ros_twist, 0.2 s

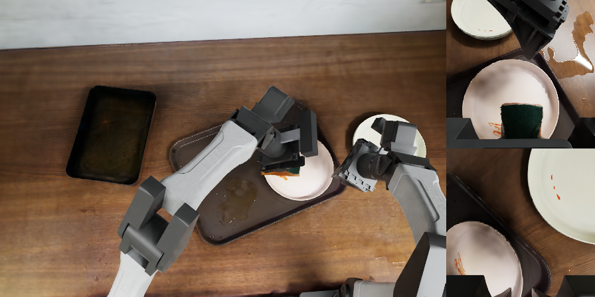R 288 -281 61, 39 12 -91, -50 -81 -32, 26. L 331 -133 92, -9 -62 -78, -99 12 2, 37. Camera 50 33 926, 36 -4 -93, -7 -100 1

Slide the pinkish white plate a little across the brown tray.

right_twist: {linear: {x: -0.003, y: 0.000, z: -0.001}, angular: {x: 0.00, y: 0.00, z: 0.00}}
right_gripper: {position: 0.028}
left_twist: {linear: {x: 0.000, y: 0.000, z: 0.000}, angular: {x: 0.00, y: 0.00, z: 0.00}}
left_gripper: {position: 0.000}
